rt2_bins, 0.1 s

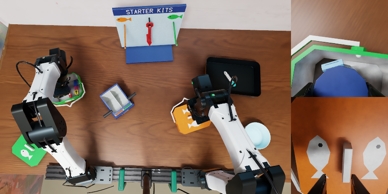R 273 -198 111, 0 -1 -100, -93 -36 1, 20. L 361 432 70, -22 45 -87, 87 49 3, 45. Camera 145 6 874, 25 1 -97, 3 -100 0

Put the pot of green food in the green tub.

0 134 134 129 122 126 134 203 128 128 127 128 128 128 255
